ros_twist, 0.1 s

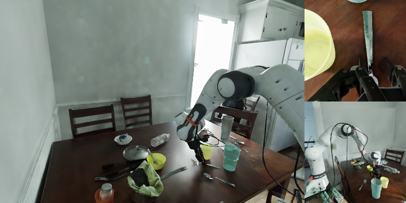R 444 -342 24, -48 -18 -86, -37 93 1, 35. Camera 190 546 622, 59 -77 -24, -79 -61 3

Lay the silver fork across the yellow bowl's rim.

twist: {linear: {x: 0.000, y: 0.000, z: 0.000}, angular: {x: 0.00, y: 0.00, z: 0.00}}
gripper: {position: 0.034}
